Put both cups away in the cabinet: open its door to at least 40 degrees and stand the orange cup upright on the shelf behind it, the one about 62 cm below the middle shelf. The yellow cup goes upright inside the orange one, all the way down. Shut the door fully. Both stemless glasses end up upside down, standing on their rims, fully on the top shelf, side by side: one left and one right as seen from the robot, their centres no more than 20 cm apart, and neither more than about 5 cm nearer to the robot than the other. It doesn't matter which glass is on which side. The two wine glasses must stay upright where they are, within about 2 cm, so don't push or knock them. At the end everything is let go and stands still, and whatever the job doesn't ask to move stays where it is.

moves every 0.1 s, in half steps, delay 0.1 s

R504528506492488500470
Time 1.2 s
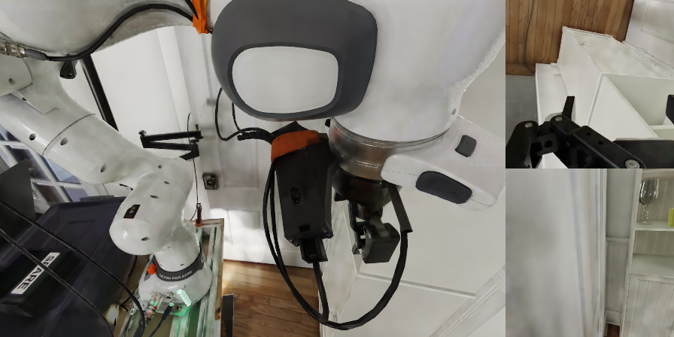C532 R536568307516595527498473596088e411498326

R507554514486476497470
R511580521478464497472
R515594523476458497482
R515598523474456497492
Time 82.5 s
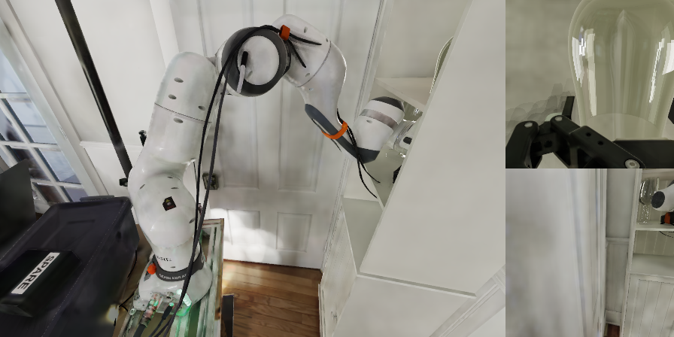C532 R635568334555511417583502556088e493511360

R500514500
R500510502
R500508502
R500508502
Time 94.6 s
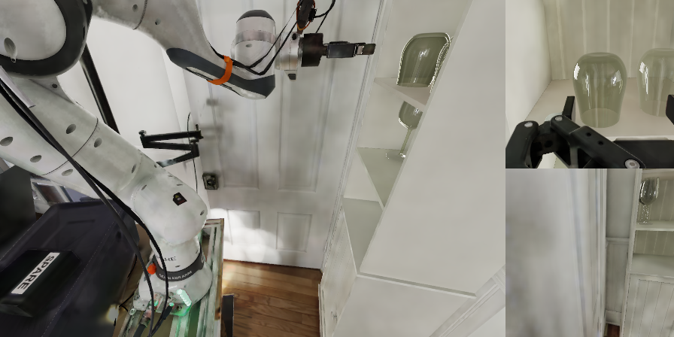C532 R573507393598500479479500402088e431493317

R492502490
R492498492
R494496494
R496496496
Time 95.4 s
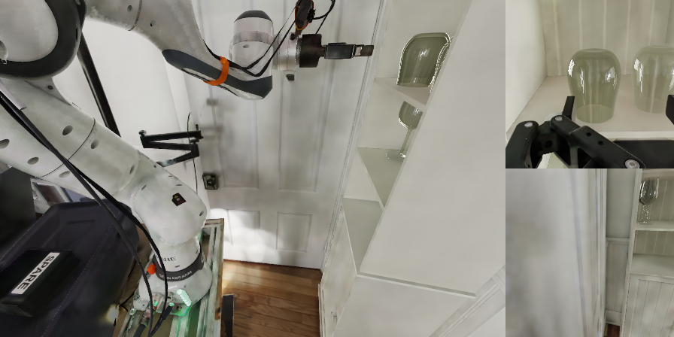C532 R571507391598500478478499402088e430494316

hold
hold
hold
hold
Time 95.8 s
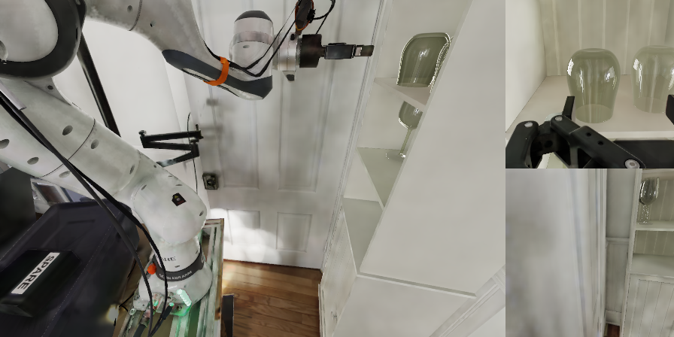C532 R571507391597500478478499403088e430494316

hold
hold
hold
hold
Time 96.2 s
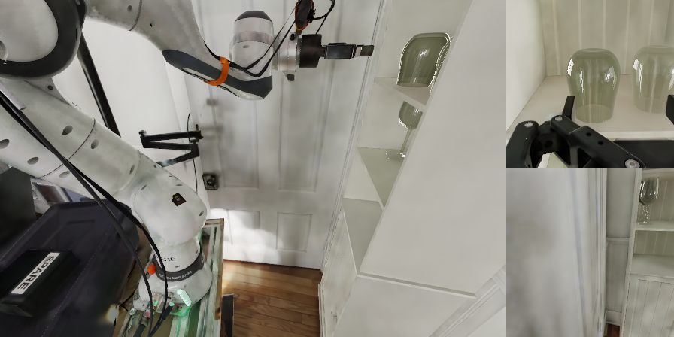C532 R571507391597500478478499403088e430494316

hold
hold
hold
hold
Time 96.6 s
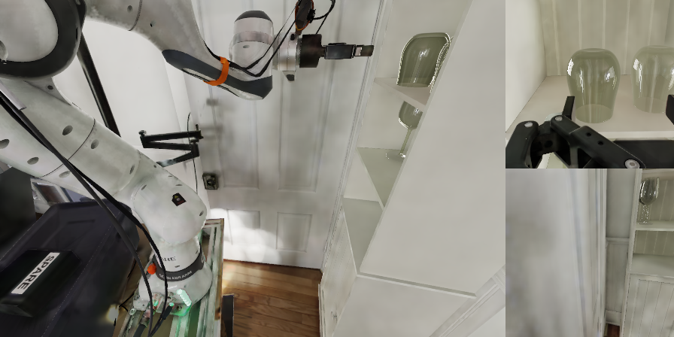C532 R571507391597500478478499403088e430494316

done
